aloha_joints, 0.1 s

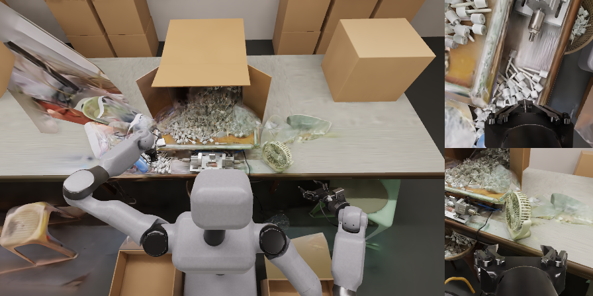R joints -132 51 110 122 49 -35 -53, 300 -454 227, 75 30 -60, 38 -93 1, 88. L joints 118 30 -75 -96 -31 41 55, 503 375 119, 17 6 -98, -94 -28 -18, 2. Camera -165 -46 1307, 54 2 -84, 1 -100 -2
[2.067, 0.527, -1.310, -1.668, -0.537, 0.716, 0.968, 0.02, -2.296, 0.893, 1.927, 2.125, 0.854, -0.603, -0.917, 1.00]

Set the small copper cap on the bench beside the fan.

[2.067, 0.527, -1.310, -1.668, -0.537, 0.716, 0.968, 0.00, -2.296, 0.893, 1.927, 2.125, 0.854, -0.603, -0.917, 0.99]
